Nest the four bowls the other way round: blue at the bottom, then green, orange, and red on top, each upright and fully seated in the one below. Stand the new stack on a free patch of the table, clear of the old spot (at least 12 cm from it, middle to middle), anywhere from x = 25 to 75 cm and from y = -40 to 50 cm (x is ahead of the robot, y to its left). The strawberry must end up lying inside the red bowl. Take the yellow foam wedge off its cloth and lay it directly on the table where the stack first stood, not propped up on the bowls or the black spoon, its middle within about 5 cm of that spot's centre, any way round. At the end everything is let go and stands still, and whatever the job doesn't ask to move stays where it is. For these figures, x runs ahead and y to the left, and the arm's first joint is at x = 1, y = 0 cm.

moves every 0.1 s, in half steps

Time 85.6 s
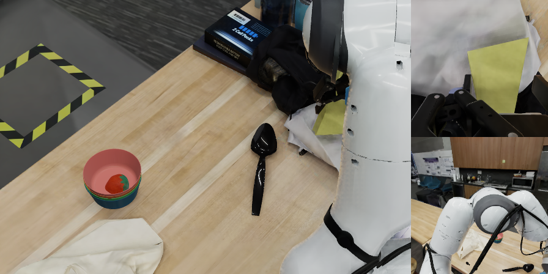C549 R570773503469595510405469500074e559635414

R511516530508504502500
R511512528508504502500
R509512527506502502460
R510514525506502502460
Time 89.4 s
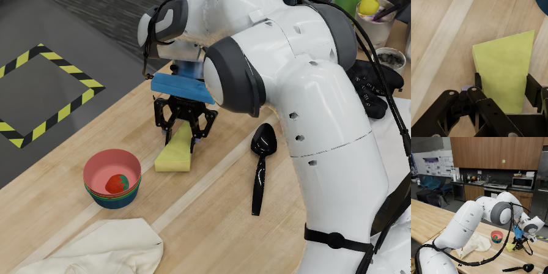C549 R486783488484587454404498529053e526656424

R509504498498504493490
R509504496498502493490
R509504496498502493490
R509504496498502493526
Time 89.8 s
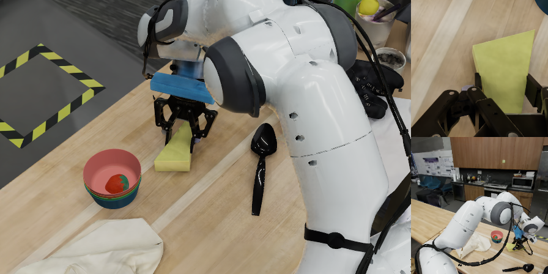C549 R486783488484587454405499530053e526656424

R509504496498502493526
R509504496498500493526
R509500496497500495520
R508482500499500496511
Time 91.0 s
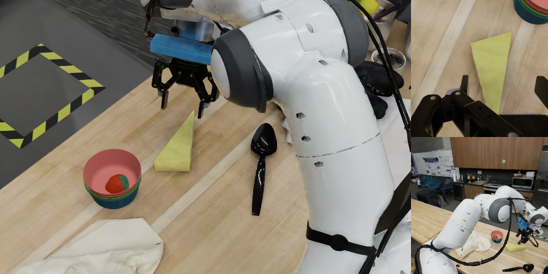C549 R487763495484587454405500532079e529651422

R512472487
R510484484
R510486484
R510486484
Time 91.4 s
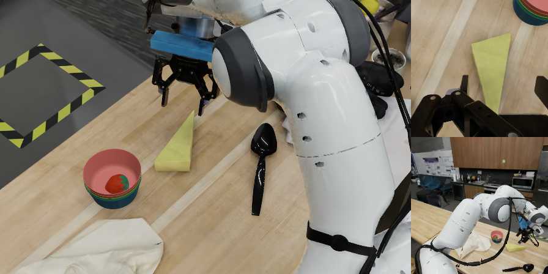C549 R488762495484587454405500532079e529651422

R510486486
R507486487
R505488489
R502490492
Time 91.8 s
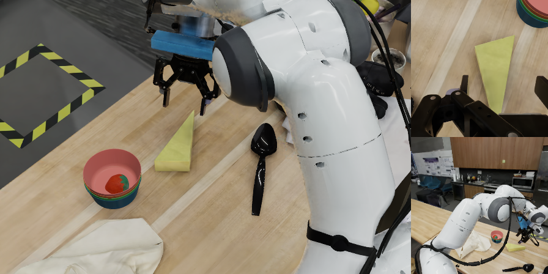C549 R489760494486587453405501531079e529650421

R502494492
R500498494
R500502494
R499502498
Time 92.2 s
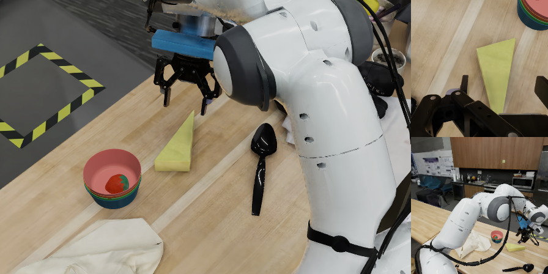C549 R489760493486587453405502531079e530649421

hold
R498502501
R497502503
R497502503
R497502503
R497502503
R499502504
R499502504
R499502504
hold
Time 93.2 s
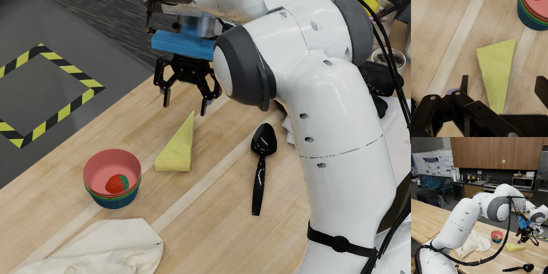C549 R489760493486587453405501531079e530649421

hold
hold
hold
hold
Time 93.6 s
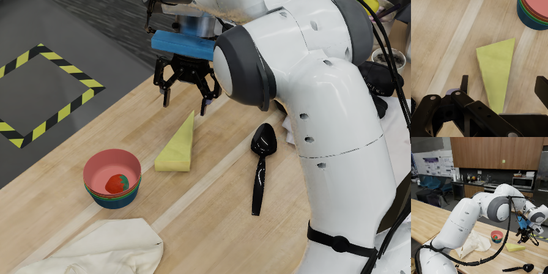C549 R489760493486587453405501531079e530649421

hold
hold
hold
hold
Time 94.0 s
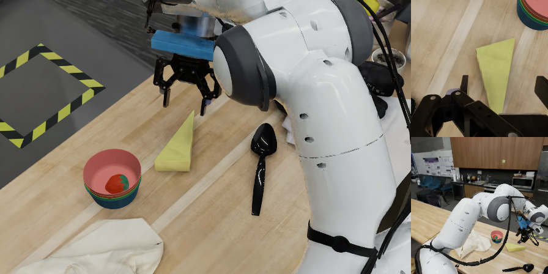C549 R489760493486587453405501531079e530649421

hold
hold
hold
hold
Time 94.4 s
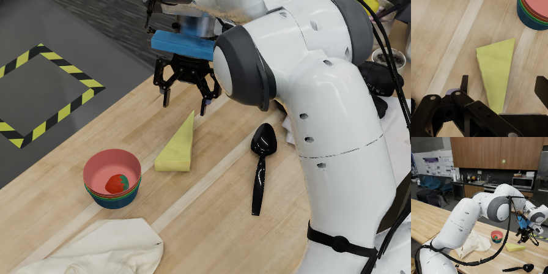C549 R489760493486587453405501531079e530649421

done
